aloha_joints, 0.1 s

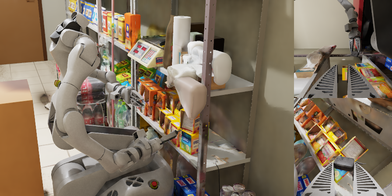R joints -112 -35 -2 -90 -29 42 -20, 393 -213 122, 90 44 -4, 34 -62 71, 58. L joints 79 57 16 -91 79 -58 48, 346 73 220, 22 -98 0, 1 0 -100, 30. Camera -303 -1646 915, 35 87 -34, 93 -37 0
[1.384, 0.992, 0.286, -1.585, 1.382, -1.019, 0.834, 0.25, -1.949, -0.610, -0.030, -1.570, -0.511, 0.732, -0.345, 0.48]

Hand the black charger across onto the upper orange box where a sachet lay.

[1.387, 0.978, 0.287, -1.589, 1.375, -1.008, 0.813, 0.34, -1.899, -0.658, -0.028, -1.547, -0.645, 0.777, -0.386, 0.39]
